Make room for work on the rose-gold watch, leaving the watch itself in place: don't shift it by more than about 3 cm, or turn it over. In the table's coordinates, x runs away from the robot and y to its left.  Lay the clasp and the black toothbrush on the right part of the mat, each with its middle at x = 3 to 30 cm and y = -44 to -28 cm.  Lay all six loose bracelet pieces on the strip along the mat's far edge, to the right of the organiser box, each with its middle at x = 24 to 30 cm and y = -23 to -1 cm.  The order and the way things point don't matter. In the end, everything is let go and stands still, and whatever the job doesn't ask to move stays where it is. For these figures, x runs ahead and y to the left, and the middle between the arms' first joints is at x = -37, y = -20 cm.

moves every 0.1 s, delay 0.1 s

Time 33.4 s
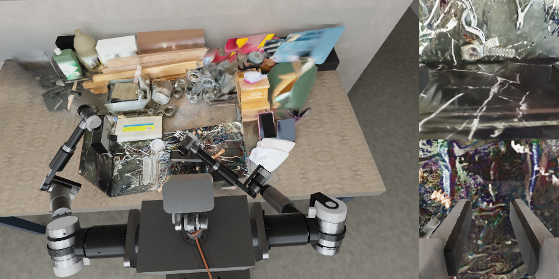C561 R469808386500596529600500497025e543771332 L374771389499600498509498400082e329745334

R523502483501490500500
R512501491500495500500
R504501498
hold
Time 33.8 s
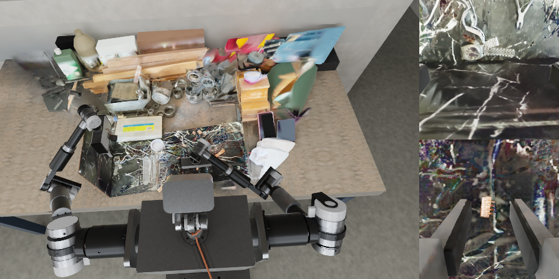C561 R477808380497596529600500508025e555776333 L374771389499600498509498400082e329745334

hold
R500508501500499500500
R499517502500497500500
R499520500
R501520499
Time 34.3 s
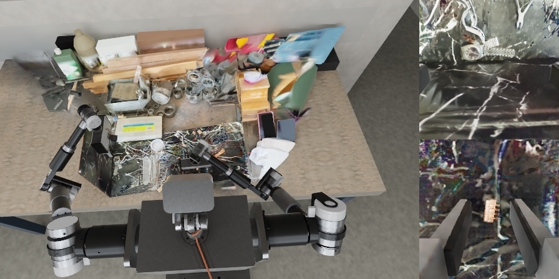C561 R476812381496595530599501511025e556777332 L374771389499600498509498400082e329745334

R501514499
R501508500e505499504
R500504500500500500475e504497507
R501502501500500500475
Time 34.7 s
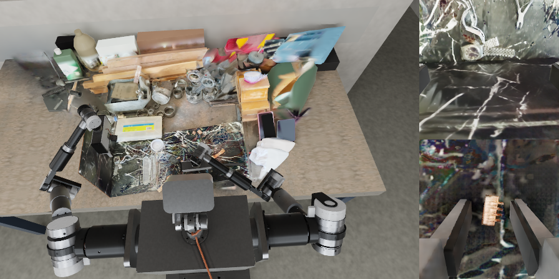C561 R477817380496596529599501511017e558778331 L374771389499600498509498400082e329745334

R500501500500500500491
R500500500500501500491
R500500500500501500491
hold
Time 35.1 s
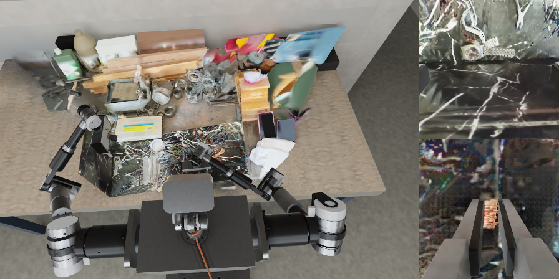C561 R477817380496595530599501511009e558778332 L374771389499600498509498400082e329745334

hold
R500491501
R500481502500499500491
R502479522500494499491
R505480542501490498491
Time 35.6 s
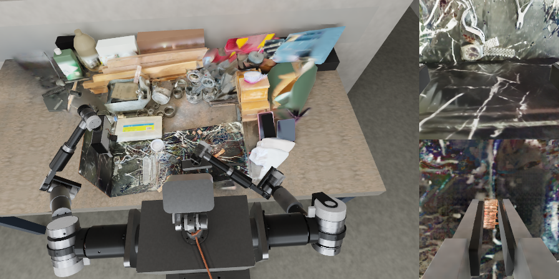C561 R477814382496596529599500513009e558776334 L374771389499600498509498400082e329745334

R508487554502487498491
R508496558501485498491
R510499560501485497491
R510498560502484497491
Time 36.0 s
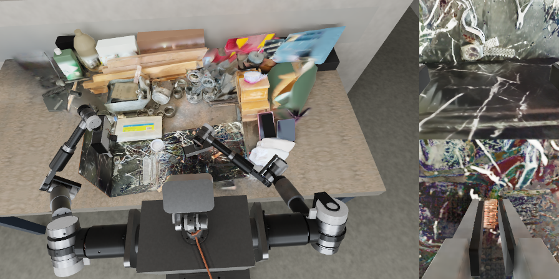C561 R478810404493595529594497534009e560767346 L374771389499600498509498400082e329745334

R510501557502485498491
R509503554501487498491
R506509535501492499491e491491505
R503514518501497499491e490502495
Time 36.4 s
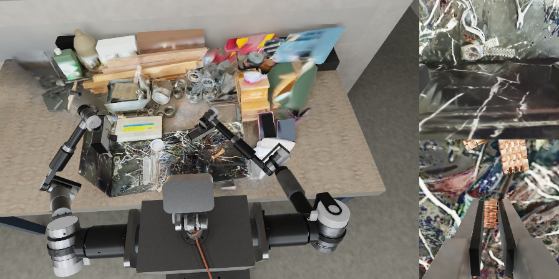C561 R481811427489595530585493552009e561759354 L374771389499600498509498400082e329745334

R499514504
R500508500
R500503499500499500514
R500501500500499500511
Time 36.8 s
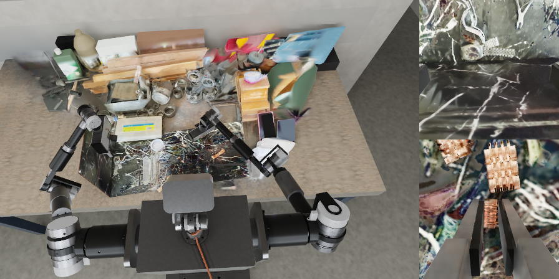C561 R482815430489595530584492554012e559759353 L374771389499600498509498400082e329745334

hold
hold
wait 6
R500495500
R500489500
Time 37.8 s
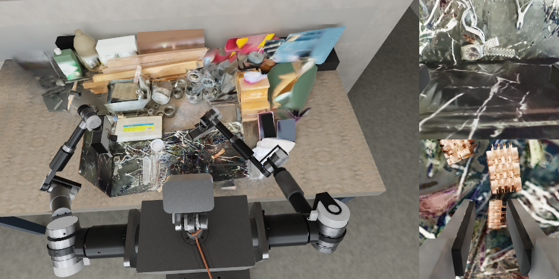C561 R481815430489595530583492555020e559759353 L374771389499600498509498400082e329745334

R496482496500497501504
R492477493500493501500
R482483485500482501500e495502497
R473489477499473501500e494505494
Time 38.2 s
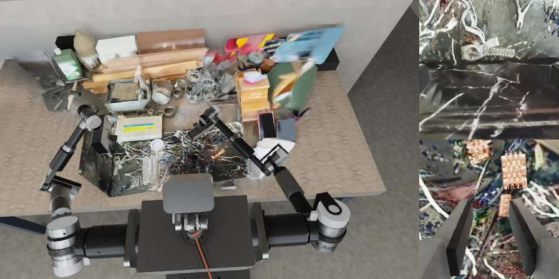C561 R479808427486595528578493563023e559758354 L374771389499600498509498400082e329745334

R470496472498467502500
R469499472499462502500
R470500472499460502500
R471500472498459501500
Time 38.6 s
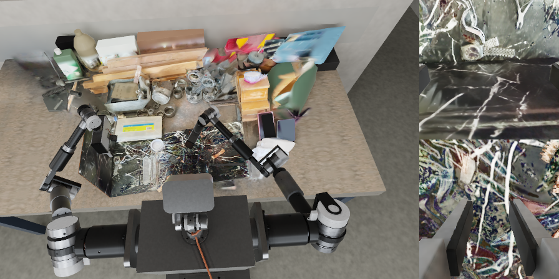C561 R467806414471595515535496594023e557759353 L374771389499600498509498400082e329745334

R471499472498460501500e476488501
R470499472498461501500e469485500
R472501474498465501500
R477501479498469500500
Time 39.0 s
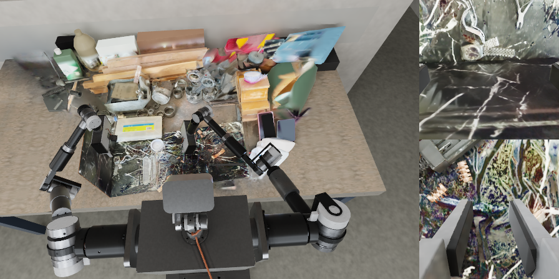C561 R455806402467594493475498597023e548754353 L374771389499600498509498400082e329745334

R486504487499481499500
R491506493500491500500
R496504497500496500500
hold
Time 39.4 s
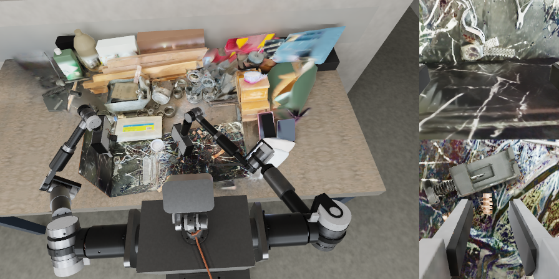C561 R450808397470594484452500588023e541748353 L374771389499600498509498400082e329745334

hold
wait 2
R501508500500501499500
R501516499501502498500
R501518499
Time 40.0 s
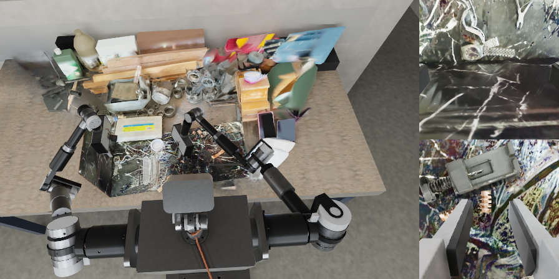C561 R450810397471595485452500588023e540748353 L374771389499600498509498400082e329745334

R500518499
R498511498
R495505497
R497503498
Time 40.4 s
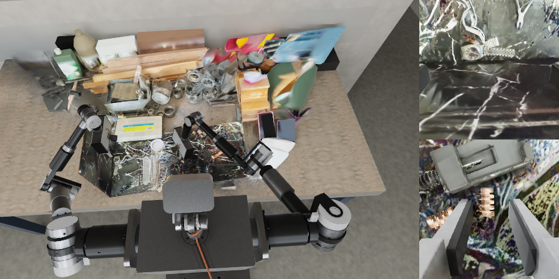C561 R450816397472595485453500588023e540750351 L374771389499600498509498400082e329745334

R499504499
R500504500e495501496
R500503500
R499501499499500500476
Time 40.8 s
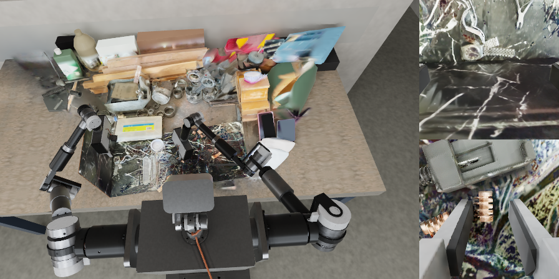C561 R449817397472595486453499588023e538750350 L374771389499600498509498400082e329745334

R500501500500500500476
R500501500500500500492
R500501500500500500492
R500500500500500500492
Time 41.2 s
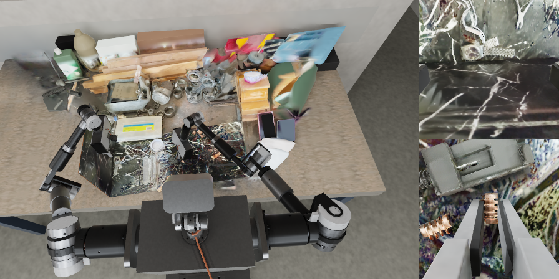C561 R449817397472595486453499588009e538750350 L374771389499600498509498400082e329745334

hold
R501490501500502500492
R502480502500505500492
R515480520501518500492
R529483537502531500492
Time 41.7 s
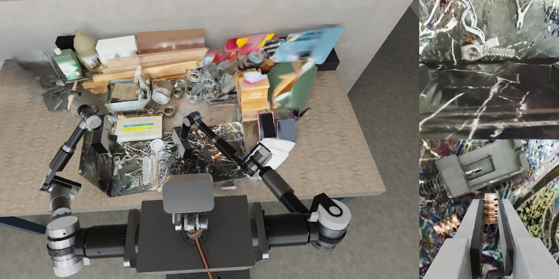C561 R450812398471595488460500592008e540751351 L374771389499600498509498400082e329745334

R538492546503540500492
R539498548504544500492
R539503546503542499492e513512496
R537505544502539498492e504505497
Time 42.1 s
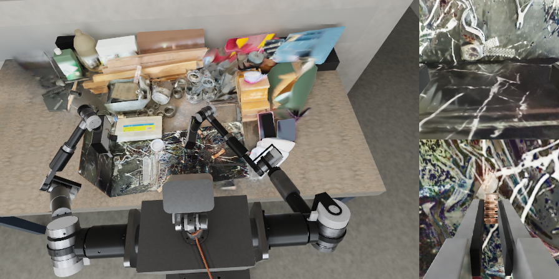C561 R464809418471595510519495598008e551756352 L374771389499600498509498400082e329745334

R523512527501527499492
R511517513501515499492
R504514504500507500492
R501507500
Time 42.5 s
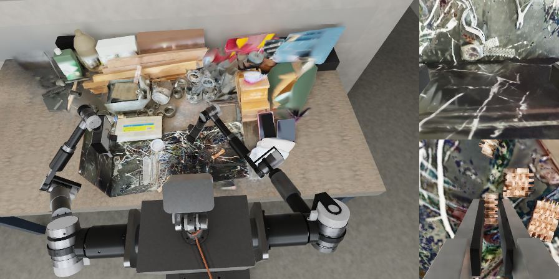C561 R472814429478595521552493585008e552758351 L374771389499600498509498400082e329745334

R501503500500500500514
R500501500500500500511
hold
hold
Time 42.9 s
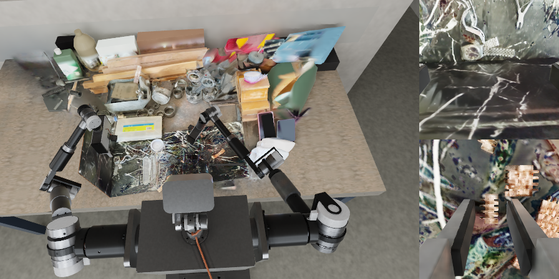C561 R472815429478595521553493585020e551758351 L374771389499600498509498400082e329745334

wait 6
R500494500
R500487500
R496480493500494499519
R493475487499488499519
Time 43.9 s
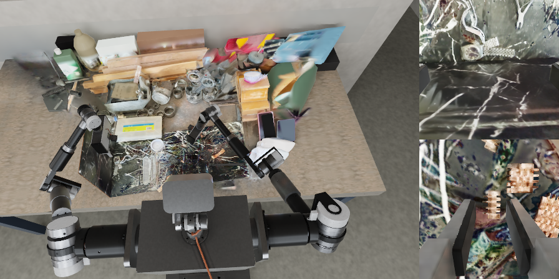C561 R472813427478595520551493586026e551758351 L374771389499600498509498400082e329745334

R486482475498477499505
R481490465498468499500
R481497461498462498500
R480499460498459497500
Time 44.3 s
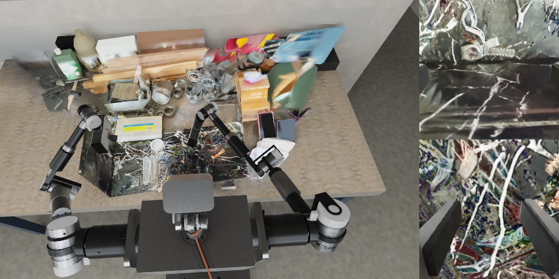C561 R467806415474596508514495599038e550756352 L374771389499600498509498400082e329745334

R480499460498458496500
R479499460498458496500
R481501464499463497500e475491495
R483502468500467497500e476493493
